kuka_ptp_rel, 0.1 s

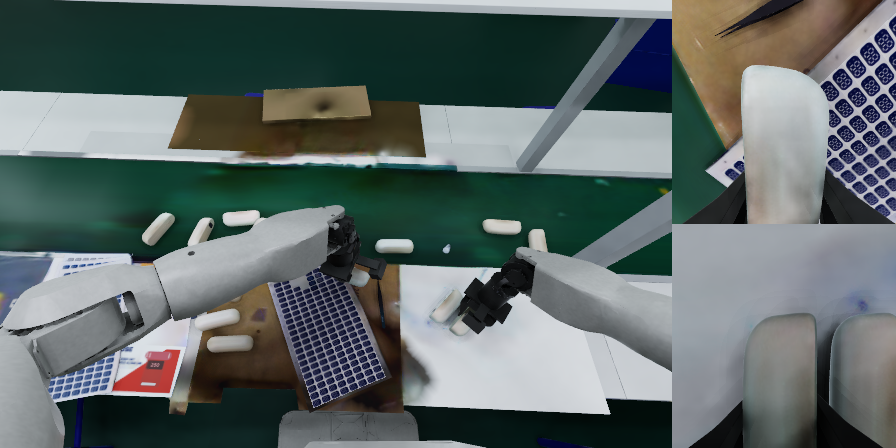R joints -30 -58 73 90 20 17 59, 377 -282 40, -24 25 -94, 71 71 0, 38. L joints 44 33 -81 -89 -20 32 66, 476 32 95, -5 -10 -99, -92 38 1, 38. Torso joints -127. Base. Head 0 60. Camera 163 60 874, 50 -1 -86, 0 -100 1

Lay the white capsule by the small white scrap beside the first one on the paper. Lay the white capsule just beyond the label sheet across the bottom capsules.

R: PTP_REL {A1 0.22, A2 0.07, A3 0.18, A4 -0.04, A5 0.00, A6 0.01, A7 0.00}
R: GRIP(27.2)
L: PTP_REL {A1 -0.45, A2 0.00, A3 0.71, A4 0.00, A5 -0.79, A6 0.00, A7 0.17}
L: GRIP(27.3)
